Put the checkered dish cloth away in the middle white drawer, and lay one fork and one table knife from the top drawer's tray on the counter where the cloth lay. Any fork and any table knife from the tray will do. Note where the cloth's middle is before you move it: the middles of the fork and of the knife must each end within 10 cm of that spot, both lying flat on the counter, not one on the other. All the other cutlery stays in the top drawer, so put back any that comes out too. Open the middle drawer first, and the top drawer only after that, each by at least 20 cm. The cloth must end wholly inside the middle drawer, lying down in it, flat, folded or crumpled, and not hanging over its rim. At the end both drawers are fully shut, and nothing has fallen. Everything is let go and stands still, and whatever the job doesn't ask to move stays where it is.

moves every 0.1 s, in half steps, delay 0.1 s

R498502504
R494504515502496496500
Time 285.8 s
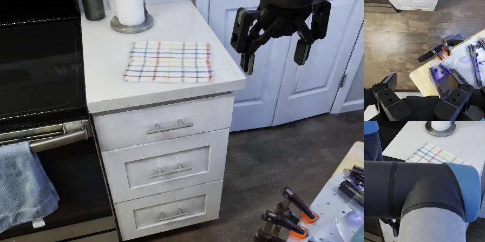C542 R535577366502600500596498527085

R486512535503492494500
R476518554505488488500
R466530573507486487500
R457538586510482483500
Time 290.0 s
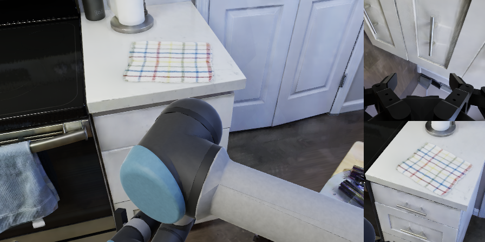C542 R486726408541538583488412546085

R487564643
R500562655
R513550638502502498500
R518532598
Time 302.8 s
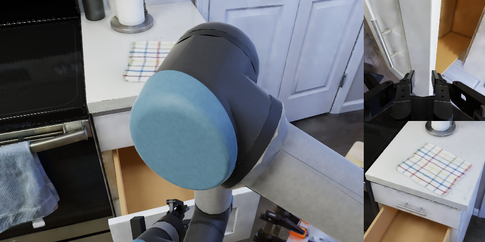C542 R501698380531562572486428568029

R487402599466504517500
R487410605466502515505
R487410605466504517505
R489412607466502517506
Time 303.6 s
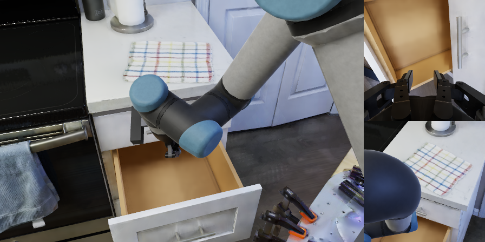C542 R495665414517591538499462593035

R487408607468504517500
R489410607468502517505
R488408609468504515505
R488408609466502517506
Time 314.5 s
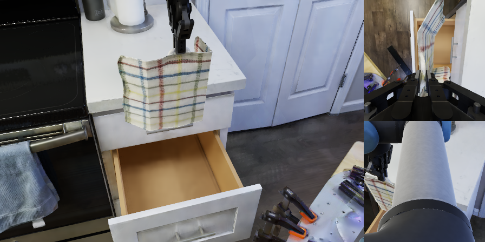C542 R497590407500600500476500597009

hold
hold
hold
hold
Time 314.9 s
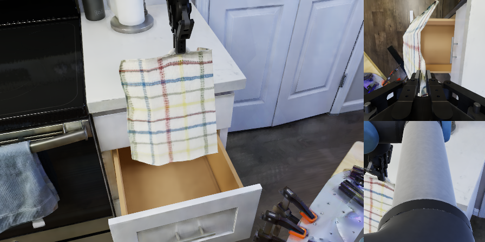C542 R497590407500600500476500597009

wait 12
R497508506
R488534519
R474574537
R464620555
R459660564
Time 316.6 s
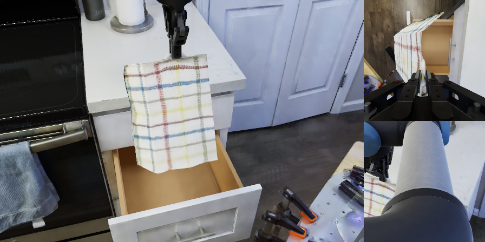C542 R494597411500600501476499597009

R459694566
R463724562
R472746553
R486762539
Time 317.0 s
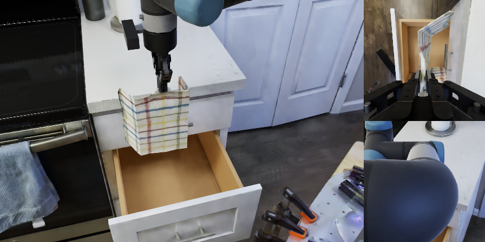C542 R486631422500600501476499597009

R502768522
R518768502
R532758485
R542740468
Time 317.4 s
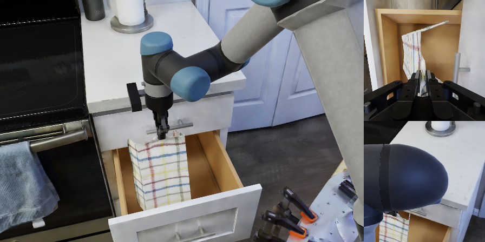C542 R484677425500600501475499597009

R549714459
R551684453
R551650453
R545614458
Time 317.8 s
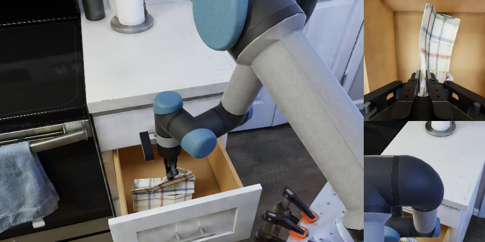C542 R491713418500600501475499597009

R533570473
R521536488
R514512498
R512508499
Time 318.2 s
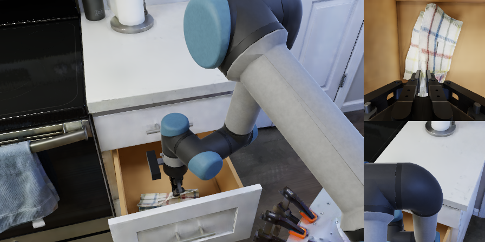C542 R494724414500600501475499597009

R512506499
R512506501
R510506501
R508504501
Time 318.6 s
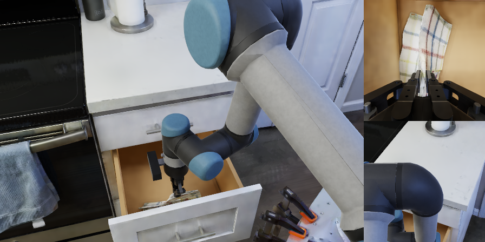C542 R495725414500600500476500597009

R504502500
hold
hold
hold
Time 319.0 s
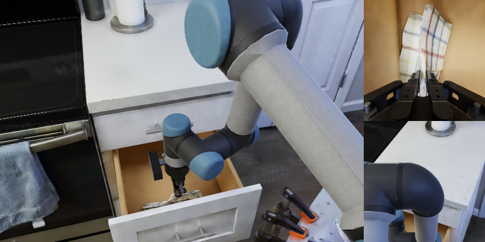C542 R496725414500600500476500597009

hold
R500512502
R499524506
R497532510
R497532512
R497532512
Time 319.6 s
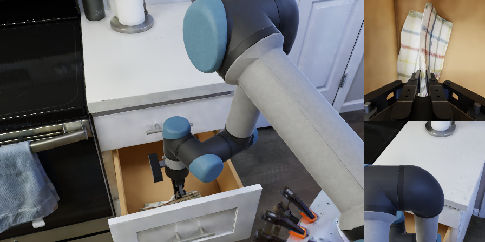C542 R495730415501600500476500597009

R497532512
R497522510
R497522510
R497524510
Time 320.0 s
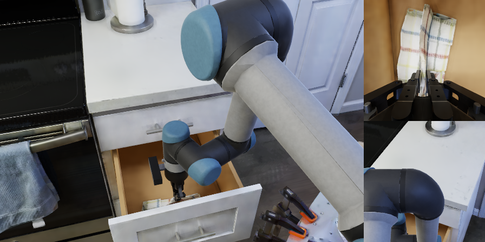C542 R495734416501600500476500597009

R497532512
R497532512
R497532512
R497532512
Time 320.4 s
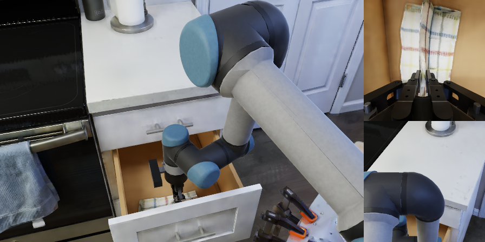C542 R495739418501600500476500597009

R497522510
R497512506500502502519
R498502504500502502519
R500500502500500502519
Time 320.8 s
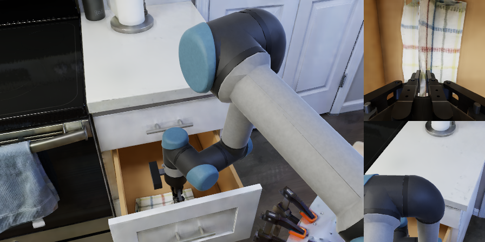C542 R494743419500600500477500597014

R500500502500500500508
hold
hold
hold
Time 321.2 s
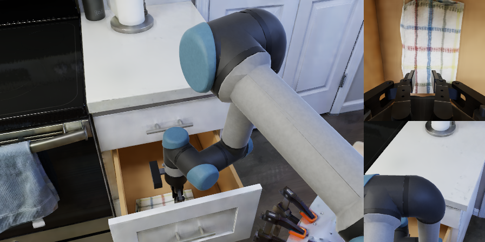C542 R494743420500600500477500597028

hold
hold
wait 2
R500454498
R500408498
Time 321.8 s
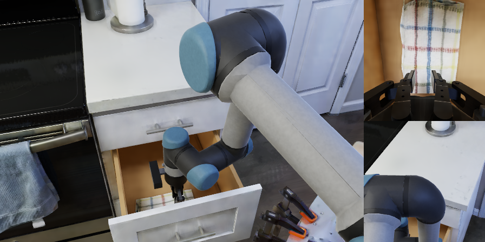C542 R494742420500600499477501597028

R498370500
R496368504
R499370492504500498500
R504372478508500499500
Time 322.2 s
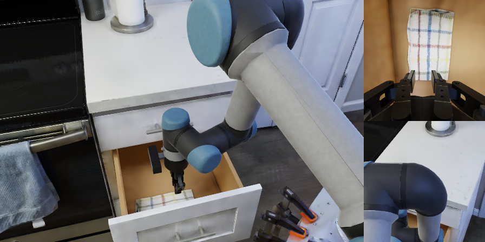C542 R495722419500600499477501597028

R511386453523502494494
R513396437533504491494
R517406419542506486489
R517406413542508486494
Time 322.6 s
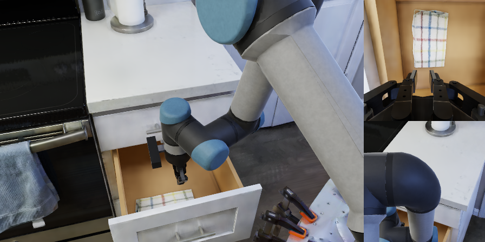C542 R498703411505599513479488597021

R520408410542508486490
R518408409541506488495
R518408409541506488490
R518406407541506488494
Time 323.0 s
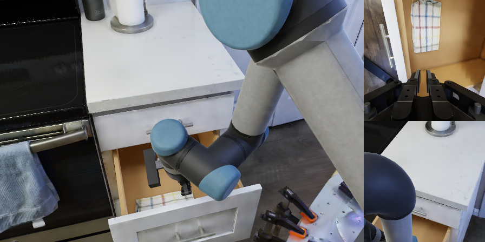C542 R502687395515592537482465592011

R520406408541506488490
R520408408541506488495
R510440441527504493500
R501472472512502497500
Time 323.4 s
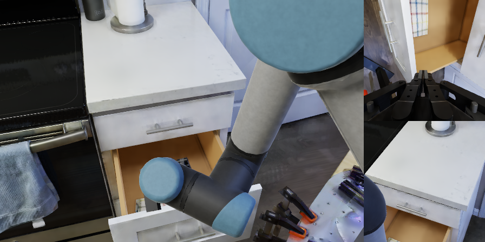C542 R506672380523578558482445581001

R498496498
R498496498
R498496498
R496496498
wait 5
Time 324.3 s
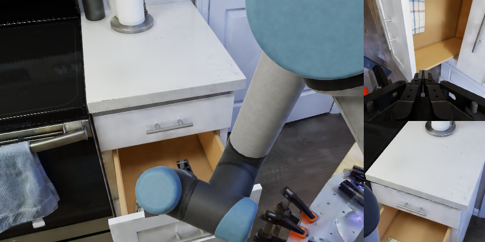C542 R506669378524576560482443580001

R500506502502500498499
R498524504506506497499
R495550508515512494499
R495578510523520492499
R497598512529520491499
R499612508535520490499
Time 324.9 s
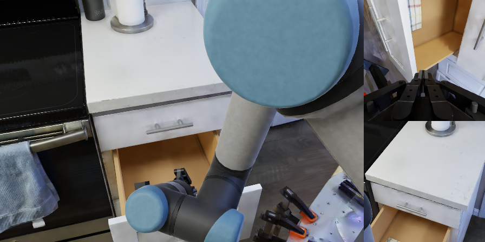C542 R505678380532569565486435575001

R500620504537516490499
R504620498539512492499
R507614495539508496499
R511602491534504498499
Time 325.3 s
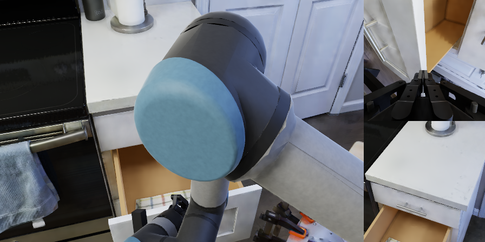C542 R505699380541550576489420559001

R509582491528500499499
R509554493516498500499
R507526495508498499499
R504510496
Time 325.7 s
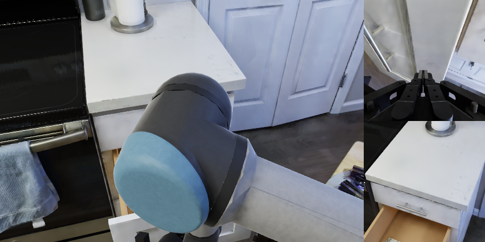C542 R506711379542538583489412546001

R504504498
R504504498
R504504498
R504504498
R502504500
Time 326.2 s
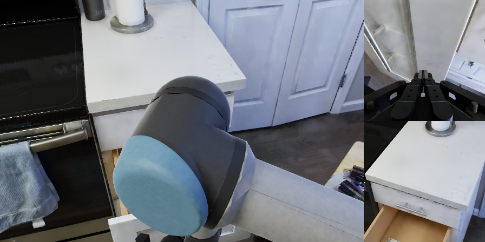C542 R506712379542537583489411545001

hold
hold
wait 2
R499500512
R495500524
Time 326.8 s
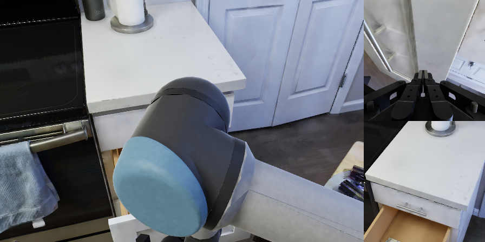C542 R506712379542537583488412545001

R492500533
R492500535
R494500536
R496500538
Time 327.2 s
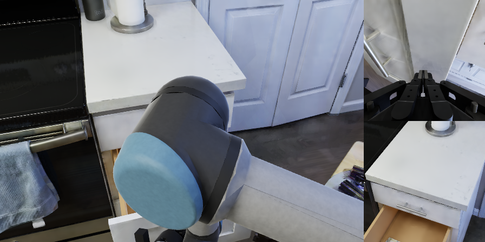C542 R505712384541537583488412545001

R496500538
R494500538
R494500538
R494500540
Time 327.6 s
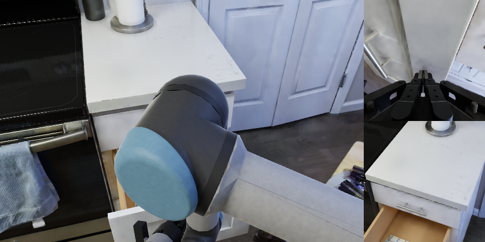C542 R503712389541537583488412545001

R496500540
R496500540
R496500540
R496500540
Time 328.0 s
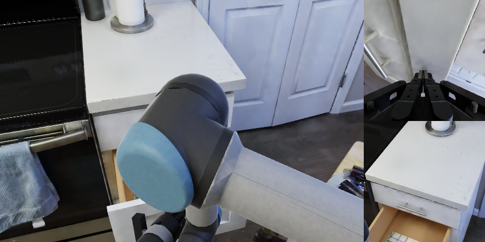C542 R502712395541537583488412545001

R496500540
R496500538500502502499
R496500538
R496500538
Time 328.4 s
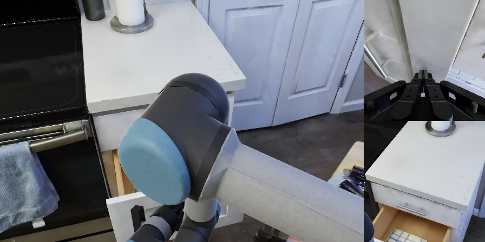C542 R500712401541537583488412545001

R496500540
R496500540
R496500540
R496500540
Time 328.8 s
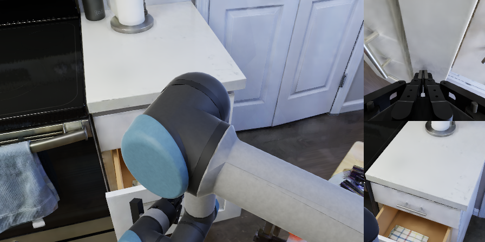C542 R499712407541537583489412545001

R496500540
R496500538
R496500538
R496500538
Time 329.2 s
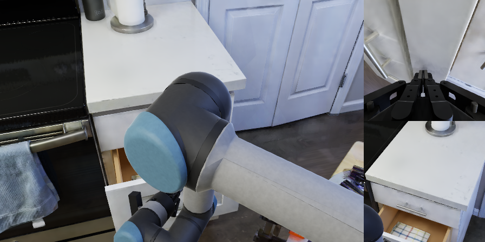C542 R498712412541537583489412545001

R496500540
R496500540
R496500540
R496500540
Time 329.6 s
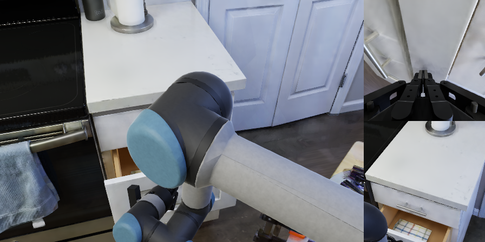C542 R496712418541537583489412545001

R496500540
R496500540
R496500540
R498500540
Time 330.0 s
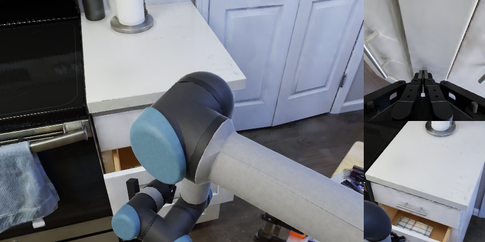C542 R495712424541537583489412545001

R498500540
R498500538
R496500540
R496500540
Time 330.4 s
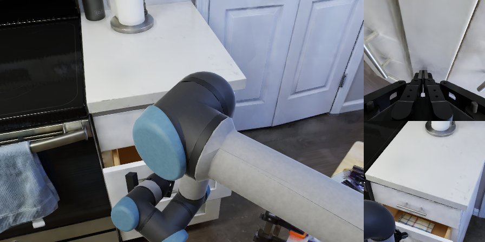C542 R493712430541537583489412545001

R496500540
R498500538
R499500526
R501500526
